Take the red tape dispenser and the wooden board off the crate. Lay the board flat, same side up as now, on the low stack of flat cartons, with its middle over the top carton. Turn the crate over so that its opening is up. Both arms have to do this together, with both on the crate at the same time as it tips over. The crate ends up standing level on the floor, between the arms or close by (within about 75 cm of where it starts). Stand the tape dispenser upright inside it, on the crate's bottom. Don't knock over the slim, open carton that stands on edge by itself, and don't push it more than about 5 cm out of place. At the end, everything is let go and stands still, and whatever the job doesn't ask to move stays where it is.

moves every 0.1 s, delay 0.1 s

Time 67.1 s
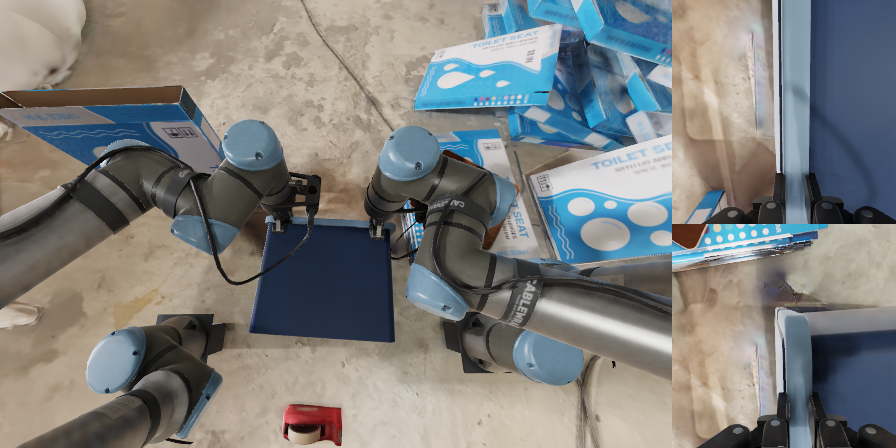C571 R523648300500600500494500400017 L468649303499600499494499400016

R500504508499500500490 L500504508499500500490
R500503507 L500503507
R500502505 L501502505
R501502504 L501502504
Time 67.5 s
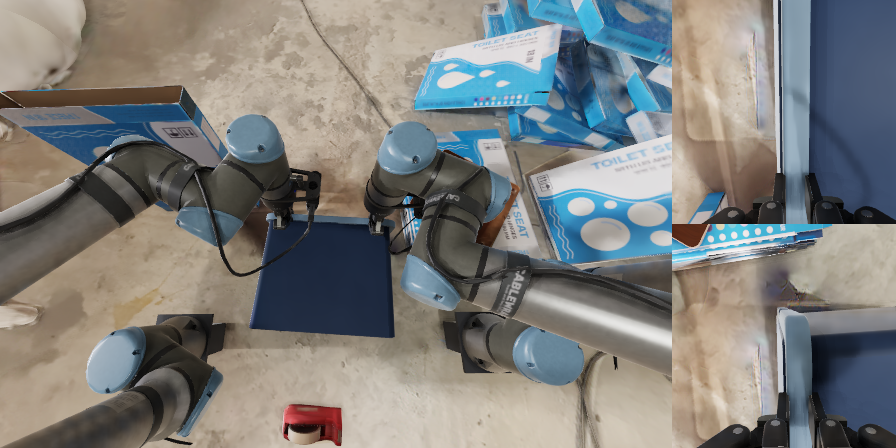C571 R523650302500600499494499400016 L468650305499600499494498400016

R500502504 L501502504
R500501503 L500502503
L500501502
R500500501499500500529 L500500501499500500530
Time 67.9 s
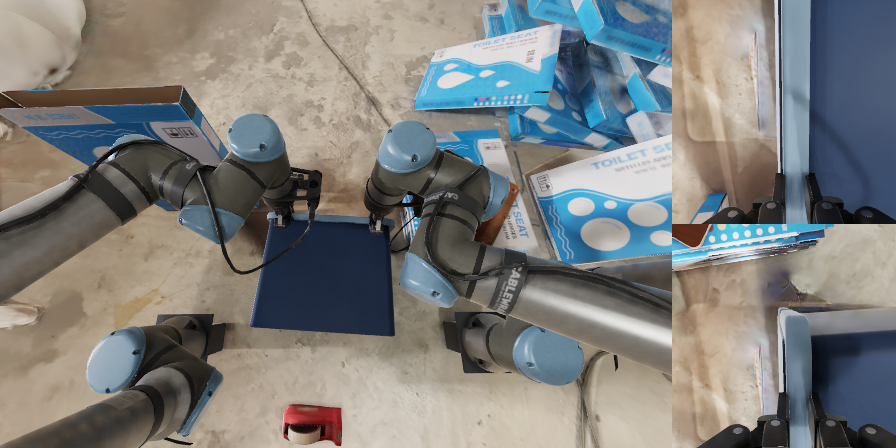C571 R523650302500600499494499400016 L468650306499600499494499400016

R500500501499500500529 L500500501499500500530
R500500501499500500529 L500500501499500500530
R499500500500500500518 L501501501500500500520
R499500500500500500506 L501501501500500500506
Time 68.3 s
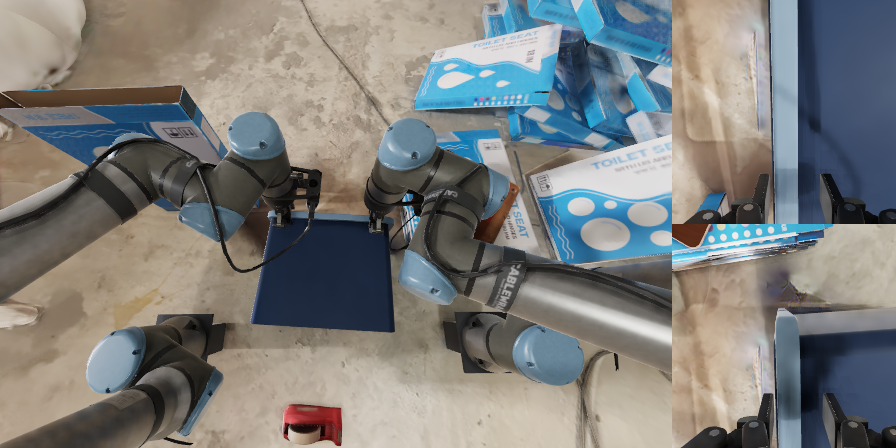C571 R523650303500600498494498400042 L468650306499600498494498400042

L500500500
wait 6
R501492500501500500500 L500491500
R501483500502500500500 L500483500502500500500
R500476500503500500500 L501476501503500500500
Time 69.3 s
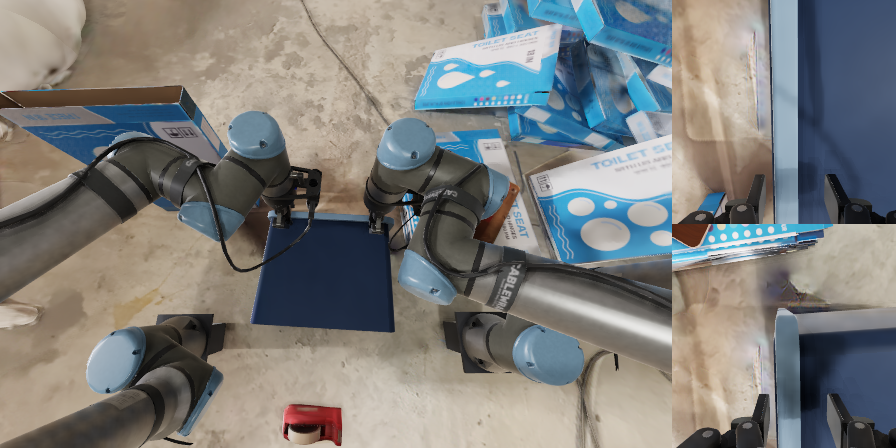C571 R523648303500600499494499400045 L468648306499600498494498400045

R500475500503500500500 L500477500503500500500
R499473492510500499500 L500474492510500499500
R499471484517500499500 L499472483517500499500
R498469477521500499500 L499470477522500499500
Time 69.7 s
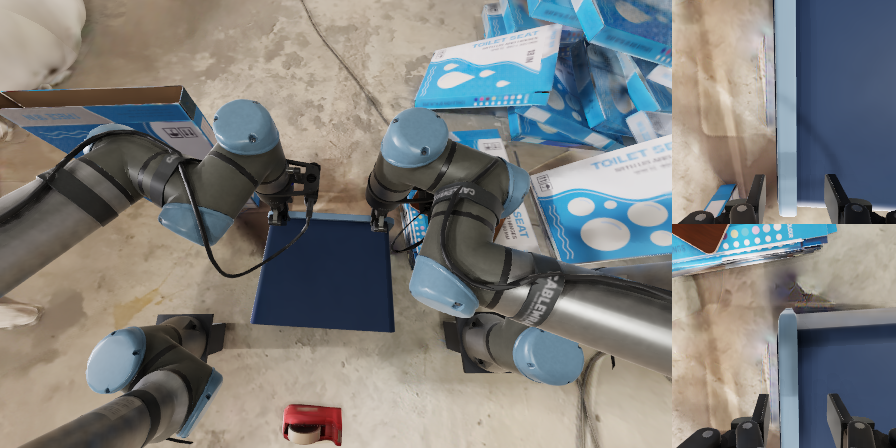C571 R523639301501600507494507400045 L468640305500600507494507400045

R499470477521500499500 L498470477521500499500
R499469477521500498500 L498470477521500498500
R499470477522500498500 L498470477521500498500
R499469477521500499500 L499470477521500499500
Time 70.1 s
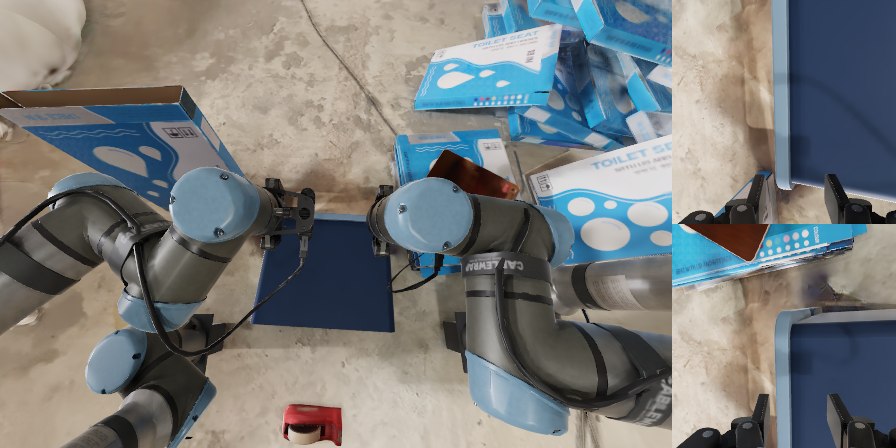C571 R522627292503593537494537407045 L467627295502593537494537407045

R499469477521500499500 L498471477521500499500
R499469477521500499500 L498471477521500499500
R498468477522500499500 L498470477521500498500
R499480486514500500500 L499481485513500499500
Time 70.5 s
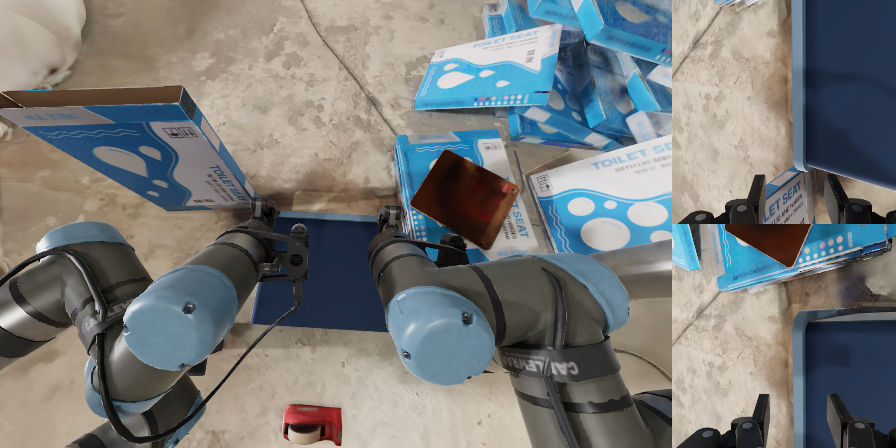C571 R522617284504582557495558418045 L467617288503582558495558419045

R499491494505500500500 L500493493505500499500
hold
hold
hold
